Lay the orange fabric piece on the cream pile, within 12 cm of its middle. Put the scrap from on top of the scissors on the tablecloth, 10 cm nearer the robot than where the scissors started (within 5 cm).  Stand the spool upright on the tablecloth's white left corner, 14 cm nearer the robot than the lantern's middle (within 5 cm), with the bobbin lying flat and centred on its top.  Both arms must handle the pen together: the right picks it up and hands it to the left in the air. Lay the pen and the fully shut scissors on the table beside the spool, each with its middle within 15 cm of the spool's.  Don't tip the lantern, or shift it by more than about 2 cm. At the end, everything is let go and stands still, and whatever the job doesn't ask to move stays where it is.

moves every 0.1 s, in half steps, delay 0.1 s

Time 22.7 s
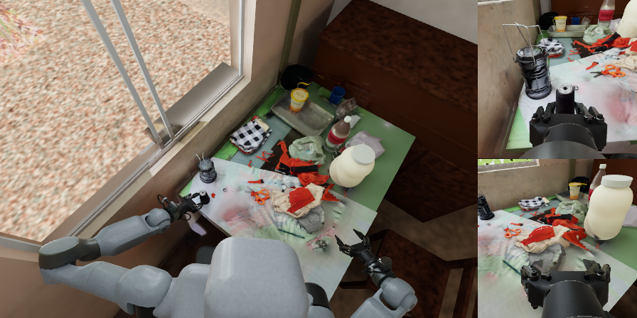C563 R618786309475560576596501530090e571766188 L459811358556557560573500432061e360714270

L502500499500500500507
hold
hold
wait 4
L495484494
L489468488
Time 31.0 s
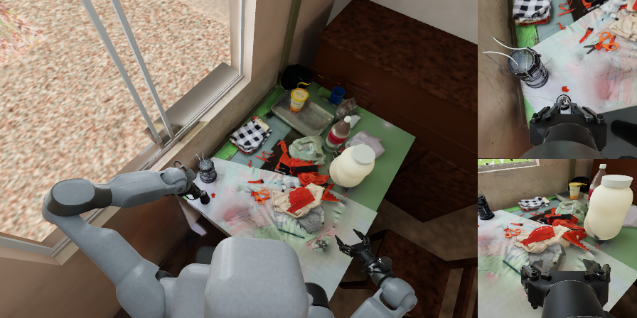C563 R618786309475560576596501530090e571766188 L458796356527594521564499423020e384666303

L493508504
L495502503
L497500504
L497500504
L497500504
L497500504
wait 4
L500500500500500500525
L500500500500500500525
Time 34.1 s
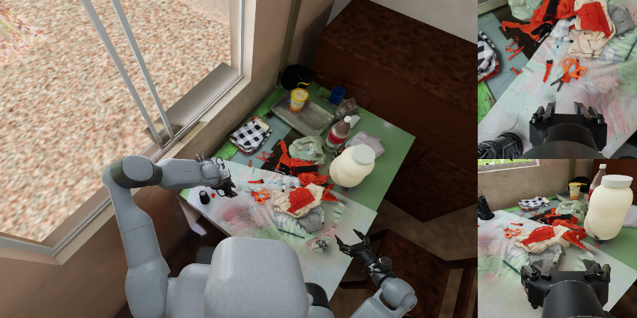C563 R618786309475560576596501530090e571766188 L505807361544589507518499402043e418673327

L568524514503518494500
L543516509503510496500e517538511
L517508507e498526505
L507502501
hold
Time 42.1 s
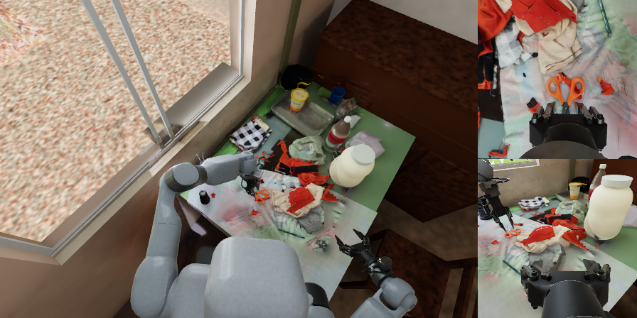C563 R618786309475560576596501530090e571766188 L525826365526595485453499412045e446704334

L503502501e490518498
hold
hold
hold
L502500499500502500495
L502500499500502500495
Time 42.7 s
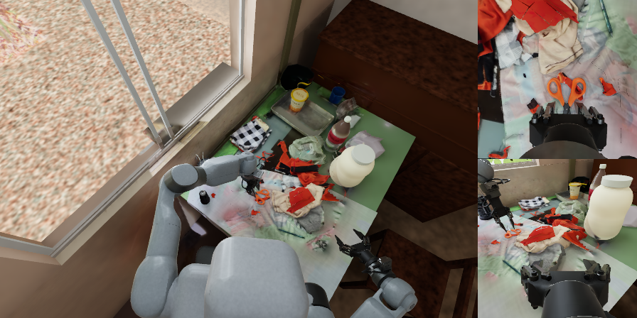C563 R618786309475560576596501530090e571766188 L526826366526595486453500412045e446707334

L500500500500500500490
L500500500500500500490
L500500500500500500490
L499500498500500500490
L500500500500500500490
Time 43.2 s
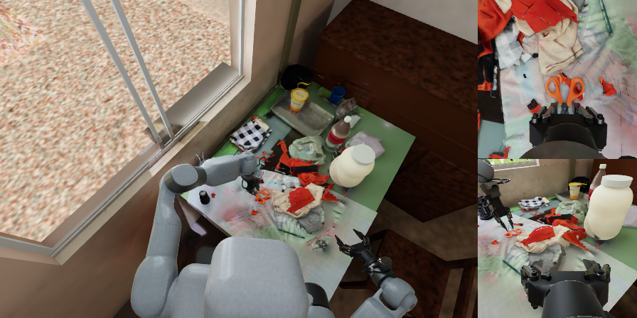C563 R618786309475560576596501530090e571766188 L526826366526595486453500412031e446707334

L500500500500500500490
L500500500500500500490
L500500500500500500490
L500500500500500500490
L501500502500500500492
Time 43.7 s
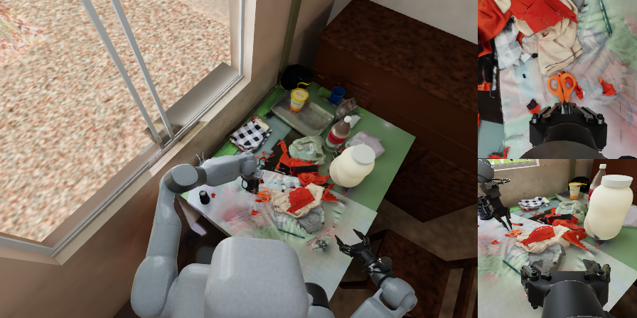C563 R618786309475560576596501530090e571766188 L526826365526595485453499412017e446707334

L500500500500500500492
L500500500500500500495
L500500500500500500495
L500500500500500500505
hold
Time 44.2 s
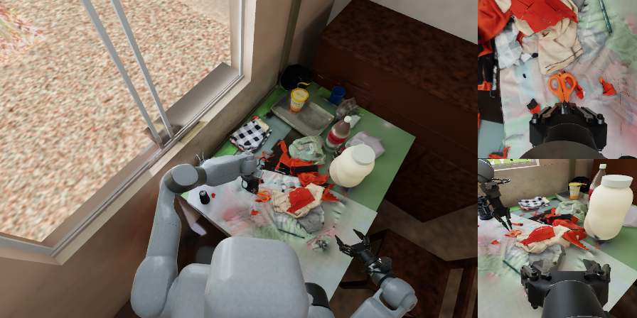C563 R618786309475560576596501530090e573765188 L526826366526595485453499412016e445706334

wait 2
R493502499494498501460 L500484500500500500490
R487506497487494500460 L500468500
R470510495471486501460e592436473 L482450500502492499490
R459516494459480503464e658356448 L468442499502482499490e428480499
R451522492449474502476 L438462494500464500490e392498491
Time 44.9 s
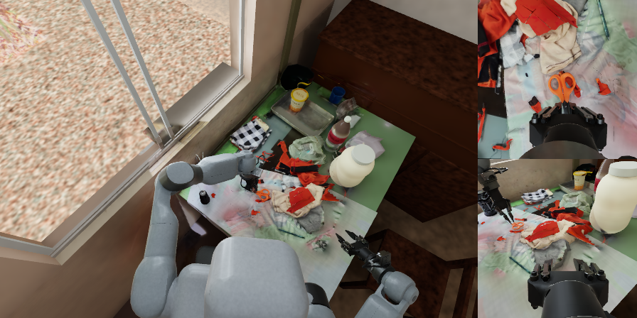C563 R613787309469570565594510534037e587749187 L521818366526596488459500409016e436703333

R446534483441470499487 L424482483498450496490
R440550475431468502500e718162626 L407498476499446498490
R431556480427464502500e675212707 L408496475499446498490
R420564490447452498500e622320705 L413496475498446496490
R402572499462440497500e589408688 L408496480499446498490e433434474
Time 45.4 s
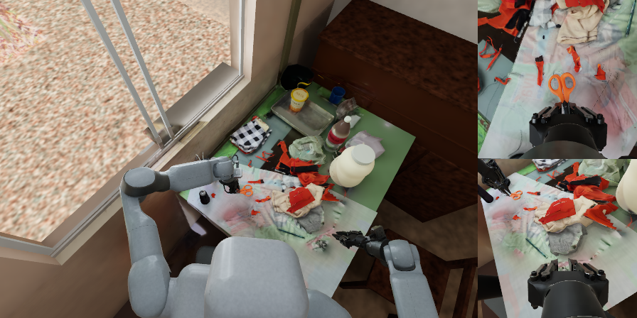C563 R606791308462588529586523545025e624701196 L499817363531595502510499400016e410704328

R393578502481432494500e560476656 L418504489501458502490e453448479
R412566500499436494500 L436514490501468502490
R437552504505442493500 L469536492498484501490
R443548512508442494500 L490552494e516510510
R447542514509450495500 L500542500e529494517
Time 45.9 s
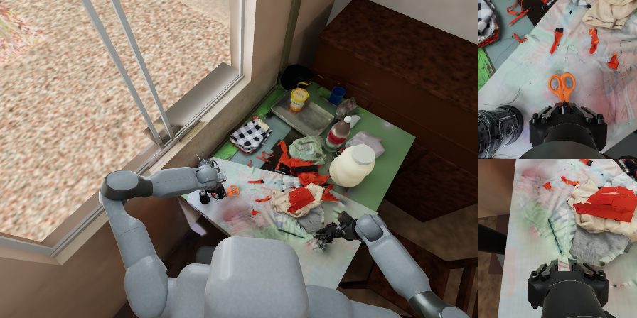C563 R588806309460592505555520581025e635694222 L486821361529595509533499406016e400698324

R455538510506458495500 L493526504
R468526503503472496500 L497508508
R477518503502482499500 L500504504e521474510
R491510500500492500500 Le521474510
R496504497 L496500505
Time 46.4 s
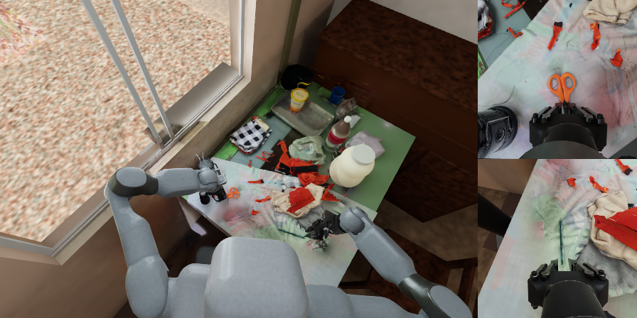C563 R579812311463593498531514594025e636699233 L486826361528595509533499406016e405696326

L497500504
L497500504
hold
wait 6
R496512500 L502500499502500499519
R491524500 L502500499502500499519
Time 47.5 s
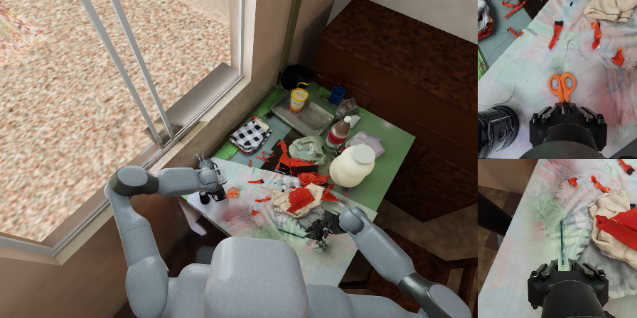C563 R579813311463593498531515594025e636699234 L485826362528595510534500406017e406695327

R484542499 L505484497500500500516e520466508
R500500500 L500500500500500500505
R500500500 L500500500500500500500
R504500512 L495504496
R499506503
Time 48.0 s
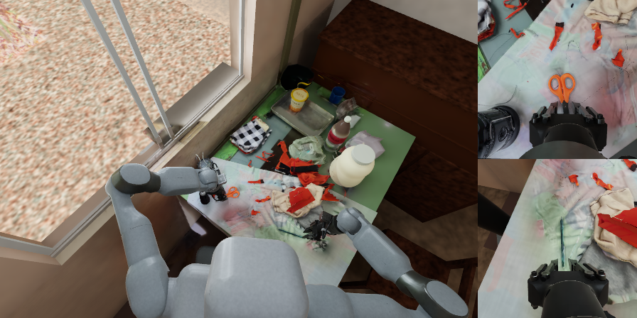C563 R578817311463593497531515594025e637700236 L486826361528595510534499406034e408692327

hold
Le491508496
Le491508496
hold
hold
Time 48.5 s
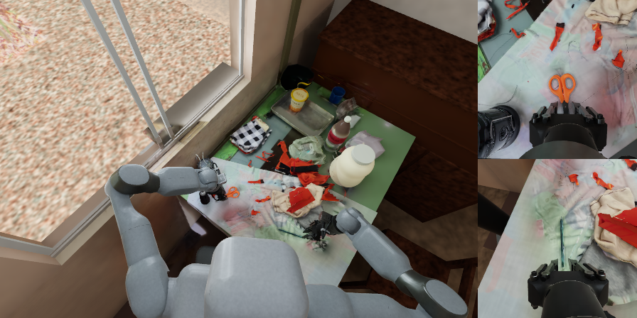C563 R578817311463593498531515594025e637701236 L486825362528595510535499406034e408692327

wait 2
R494514501 L502486499
R488528502502502499500 L504472500
R483536498 L523442488502502495500e504448495
R483536493 L538422474503502492500e503434492
R487528496 L552422448505506488500
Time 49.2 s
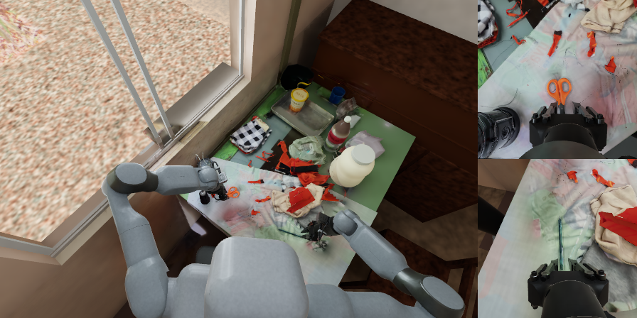C563 R577822312463593499532513594025e636702238 L489817360531595510534499406034e407687326

R487518497 L562434425506506486500
R493508499 L569436412504508482500
R497504499 L572432413506508481500e496464488
R499504498 L569432417506506481500e503462492
R498504496 L566436414505508484500
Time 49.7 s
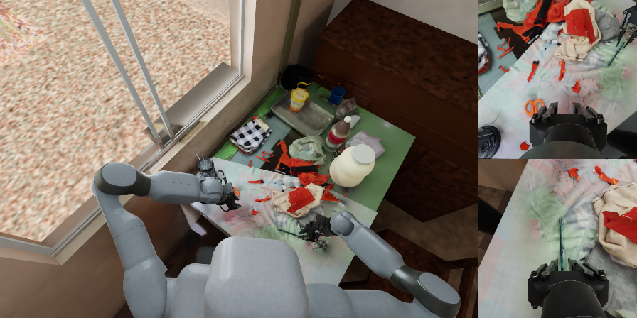C563 R575825312463593499532514594024e636703240 L507798340545588514530500404034e404678323

R498504496 L558446425503508485500
R498504496 L551452438504506487500
R498504496 L532466458504504491500
R498504496 L523478470502504495500
R498504496 L511490490
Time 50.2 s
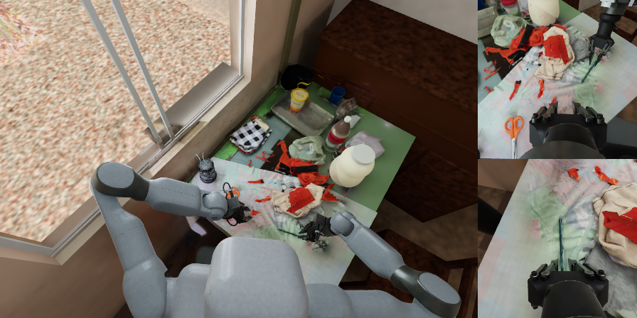C563 R575825312463593499532514594024e636703240 L517788327554583514525500403034e404675322

R498504496 L505494497e506490499
R498504496 L501498502
R498504496
R498504496
R498504496
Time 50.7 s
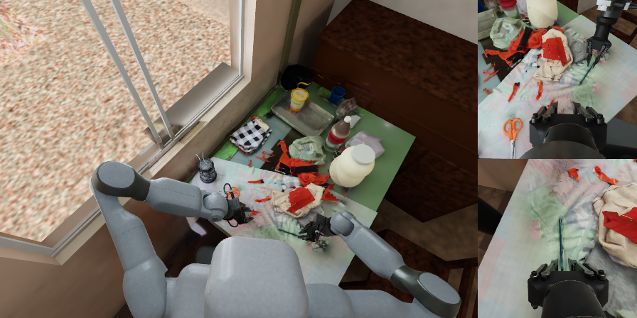C563 R575825312463593499532514594024e636703240 L518788326554583514525500403034e405674323

R498504496
R498504496
R498504496
R498504496
R498504496
R498504496
R498504496
R498504496500498500476
R498506496500498500476
R499504498500500500486
R500504500500500500494
R500490500500500500494
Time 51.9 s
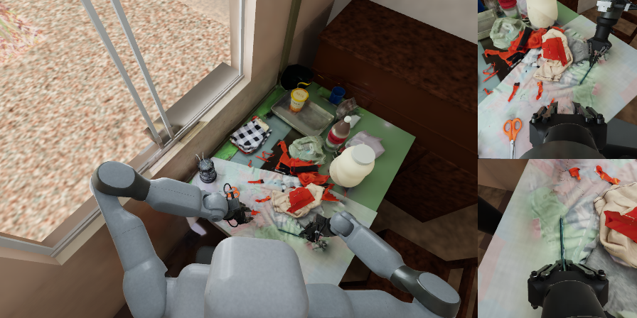C563 R575825311463593499532514594008e636703240 L518788326554583514525500403034e405674323

R500476500499500498494
R488440506500496500494
R473412518503494501494
R442418539504478500494
R415434553503462501494
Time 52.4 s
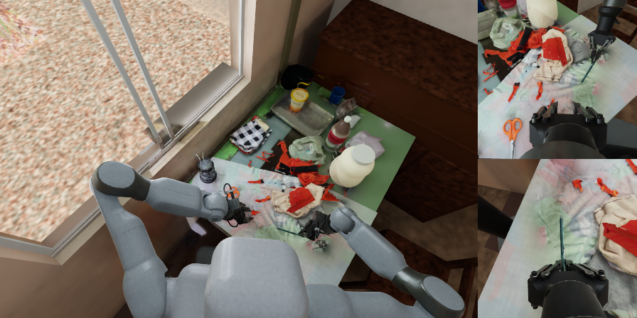C563 R571815312464593496528515595008e636702241 L518788326554583514525500403034e405674323

R392446561503456501494
R387452565504458500494
R386454563504458503494
R388454562504458503494e452500642
R402460555503462501494e449486628
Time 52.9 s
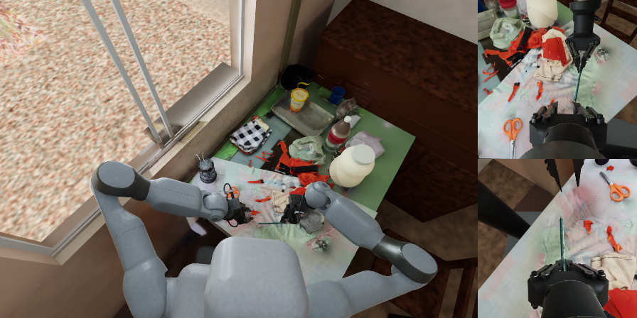C563 R544802325467593483490515598008e630709268 L518788326554583514525500403034e405674323

R417466545502468499494
R443476534502478499494
R464484521502486499494
R485492510502494499494e487478523
R494496505e497480511
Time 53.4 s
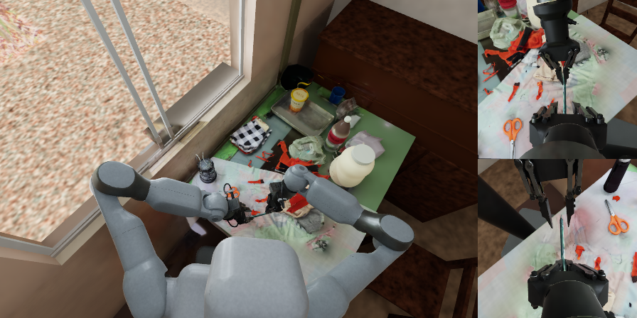C563 R531797331471593478474515596008e622707286 L518788326554583514525500403034e405674323

R502498504
R499496503
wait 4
L511512503
L519526506
L523538510
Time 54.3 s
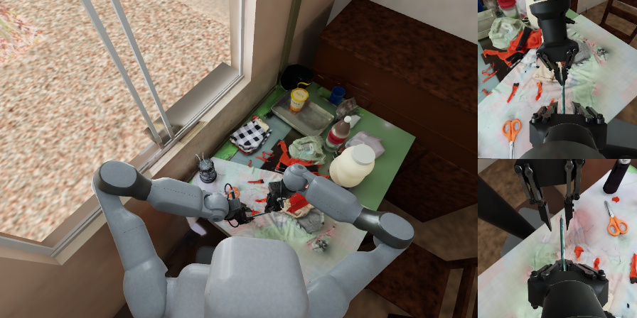C563 R531797332471593478474514595008e621705287 L520790326555583514525500403034e408676324

L526542511
L523536510
L518530509
L508516507
L502506504
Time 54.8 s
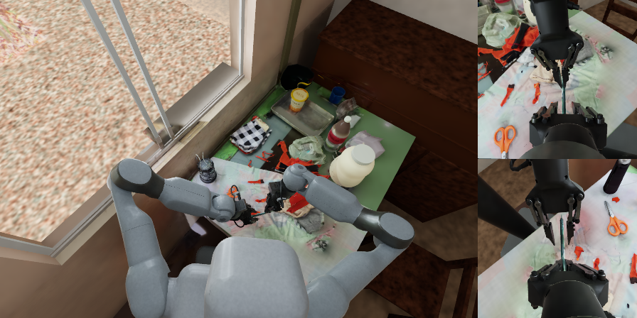C563 R531797332471593478474514595008e621705287 L524798328555583514525500403034e414681328

hold
hold
L499500503500498500467
L501500502500498500467
L500500500499500498478
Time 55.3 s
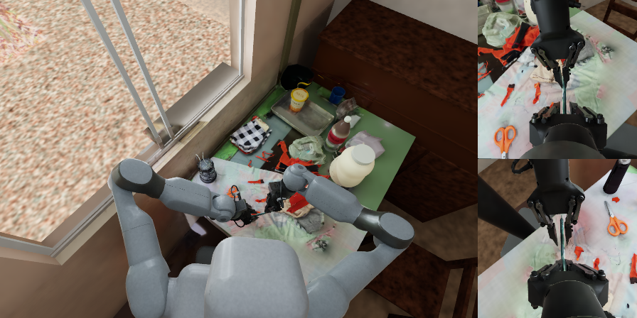C563 R531797332471593478474514595008e621705287 L524798328554583514525500403015e414681328

L502500499499500498493
L502500499500500500493
L502498499500500500493
hold
hold
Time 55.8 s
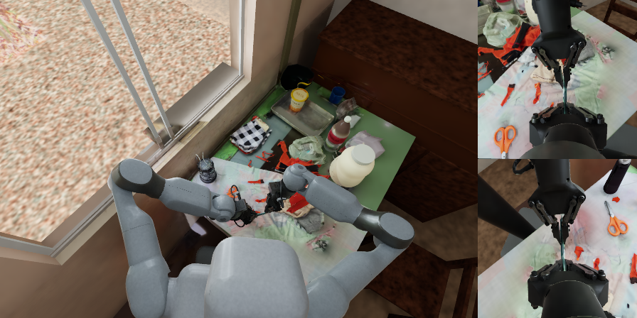C563 R531797332471593478474514595008e621705287 L524798329555583514525500403008e414682328

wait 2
R500500500500500500522
R500500500500500500522
R500500500500500500517
R500500500500500500505
hold
R502500499
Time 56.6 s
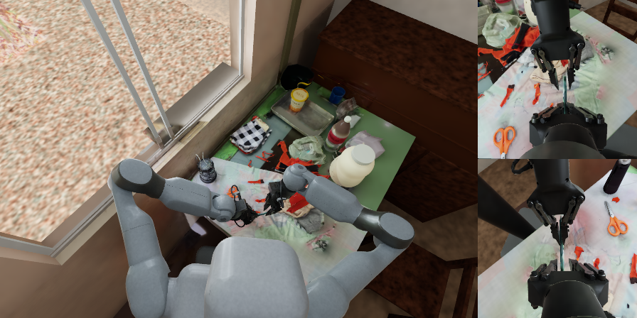C563 R531797332471593478474514595028e622704286 L525798328555582514525500403008e414682328

R502500499
R506484503
R513468507
R549444508 L486508507
R581428505e532442449 L472514512
R598432506e536440439 L442528528500496500493
R600442502 L420536541500492500493
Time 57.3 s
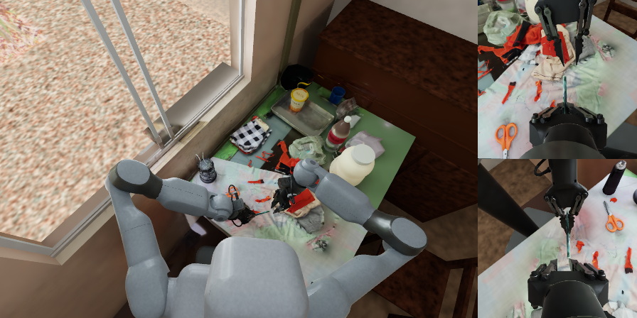C563 R543783332471593478472514595028e626698281 L519800331555582514525500403008e408683326

R572462501 L401546549501490502493e419530465
R548478502 L397550549500492500493e416536460
R521492498e503474489 L392554547498492501493
R509498500e499470498 L393552551498492501493
R504500500 L412552543499492503493
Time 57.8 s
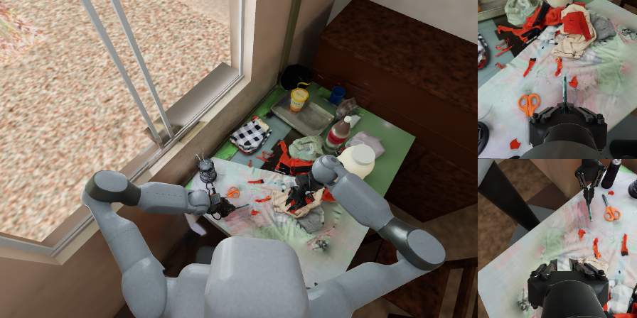C563 R554778332471593478474514595028e629692273 L494812342555582518531499405008e393688318

L427554538501494502493e465536475
L462556518e481546490
Re496478502 L483560511
Re495472503 L502542504
R504500500 L500526504
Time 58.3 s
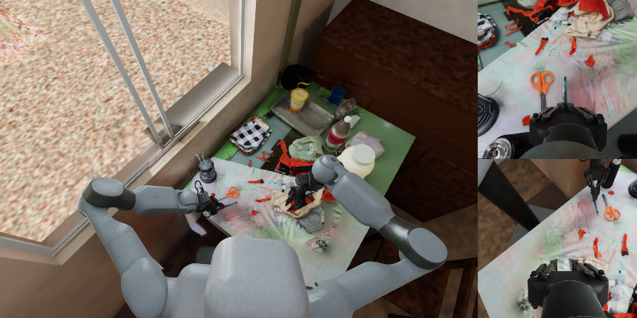C563 R554778332471593478474514595028e629689273 L485825347554582519534500406008e388695316

L500510504
L500504504
hold
hold
hold
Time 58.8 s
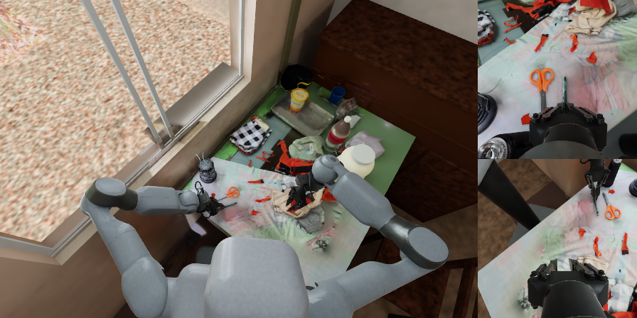C563 R554778332471593478474514595028e629687273 L485826347554582519534500406008e389697316

hold
L501500502500500500515
L500500500500500500515
L500500500500500500512
hold
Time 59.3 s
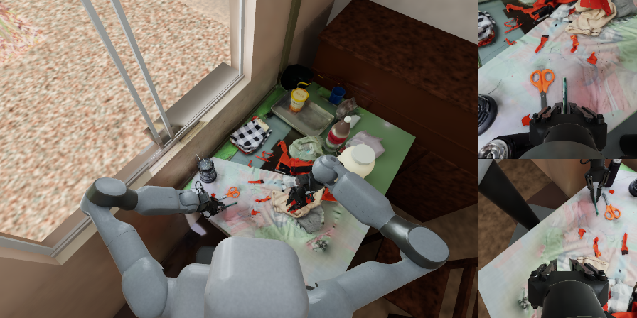C563 R554778332471593478474514595028e629687273 L485826347554582519534500406021e389696316

hold
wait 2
L499482498
L498464496
L510424479
L516396458
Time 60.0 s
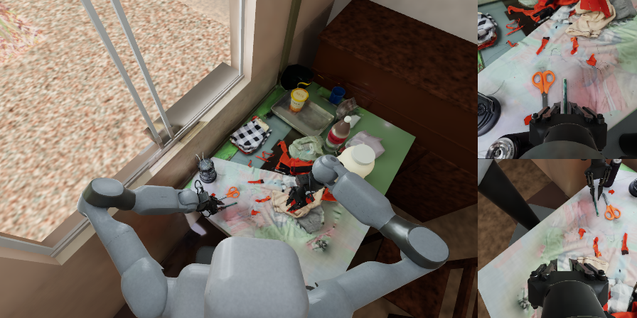C563 R554778332471593478474514595028e629687273 L484821347553583520534500406021e387694314

L525392444e449470450
L527404439e455484451
L523430454
L518452470
L507478487
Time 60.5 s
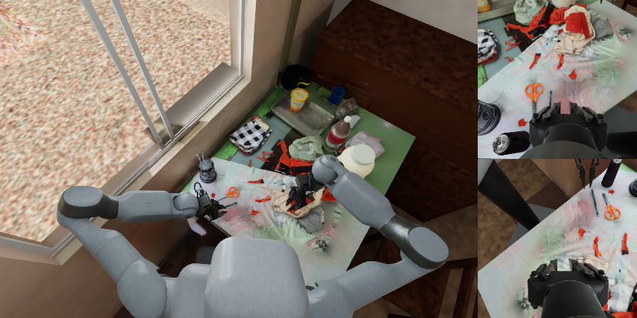C563 R554778332471593478474514595028e629687273 L488800335553583519534500406021e378687305

L506490495
L503496501
L503496501
L503496501
L503496501
L503496501
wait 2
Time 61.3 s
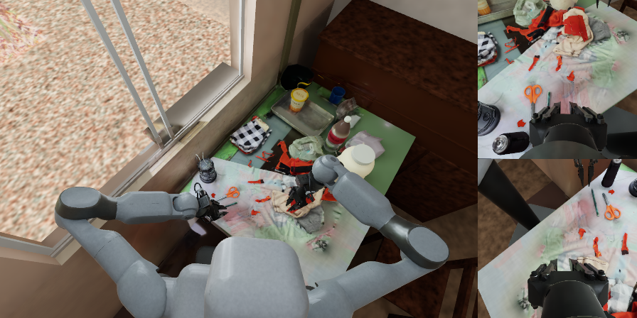C563 R554778332471593478474514595028e629687273 L489799334553582519534500406021e378686305

hold
hold
hold
hold
hold
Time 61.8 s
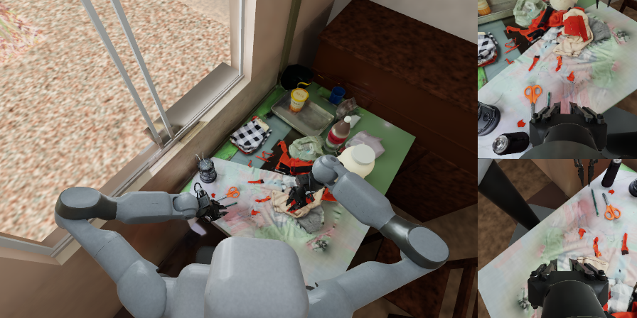C563 R554778332471593478474514595028e629687273 L489799334554582519534500406021e378686305

hold
hold
hold
hold
hold
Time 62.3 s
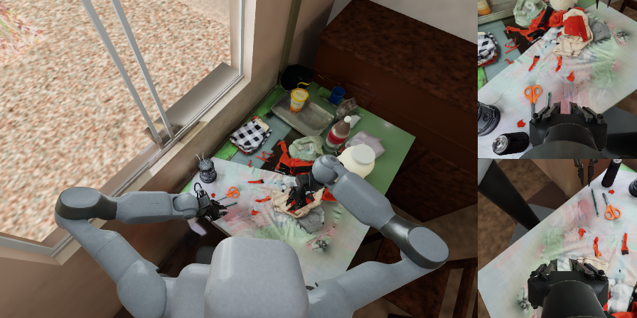C563 R554778332471593478474514595028e629687273 L489799334554582519534500406021e378686305

done
